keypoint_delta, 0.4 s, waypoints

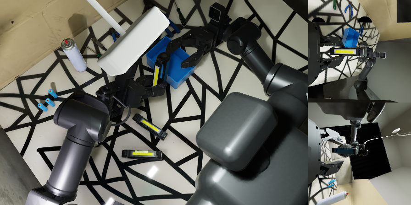R 69 908 427, -71 -24 -66, -70 24 67, 69. L 15 922 347, 58 66 48, 77 -24 -59, 36. Camera 1201, 0 96 29, 100 0 0

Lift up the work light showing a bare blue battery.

R481501489516491498514486482 L498496500474507523529489481
